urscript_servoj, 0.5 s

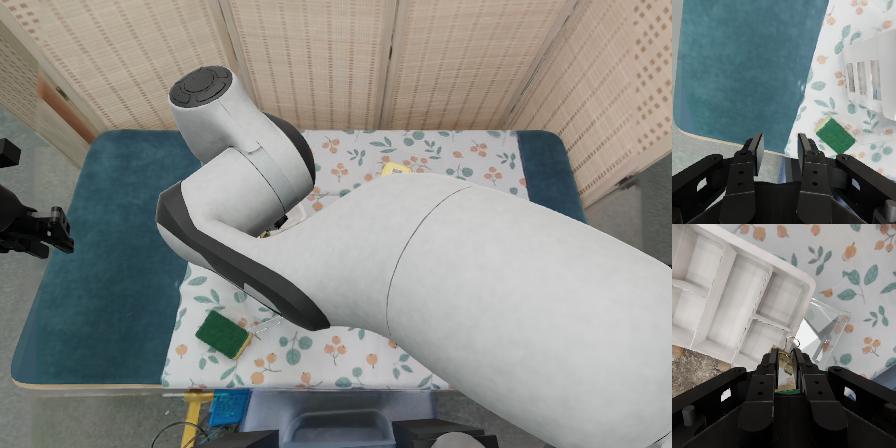R joints 14 6 24 -115 -4 121 38, 455 99 272, 1 -1 -100, -68 -73 0, 13. L joints 30 -24 -6 -135 -3 111 -30, 390 415 356, 0 0 -100, 17 -99 0, 32. Camera 151 -25 872, 43 -1 -90, -6 -100 -1
servoj([0.2474, 0.1095, 0.4205, -2.0139, -0.0684, 2.1162, 0.6698]) # right
rq_move(215) # right
servoj([0.5226, -0.4168, -0.1098, -2.3476, -0.0446, 1.9309, -0.5173]) # left
rq_move(160) # left

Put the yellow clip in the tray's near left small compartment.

servoj([0.2520, 0.1921, 0.4232, -1.9102, -0.0890, 2.0845, 0.6168]) # right
rq_move(255) # right
rq_move(159) # left
